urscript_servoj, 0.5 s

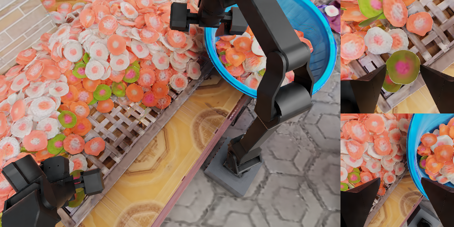R joints -29 95 107 -85 6 27, 291 -408 244, 21 -23 -95, -83 -56 -5, 74. L joints -15 97 67 -40 8 24, 354 114 61, 28 -21 -94, -63 -77 -1, 58. Camera 97 -2 696, 24 -32 -92, -80 -60 0
servoj([-0.5041, 1.6611, 1.8718, -1.4794, 0.0971, 0.4676]) # right
rq_move(35) # right
servoj([-0.2550, 1.6971, 1.1620, -0.7050, 0.1353, 0.4126]) # left
rq_move(82) # left

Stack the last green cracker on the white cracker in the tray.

servoj([-0.0954, 1.8387, 1.9427, -1.4466, 0.1079, 0.5853]) # right
rq_move(36) # right
servoj([-0.1210, 1.6721, 1.0029, -0.5903, 0.1723, 0.5456]) # left
rq_move(94) # left
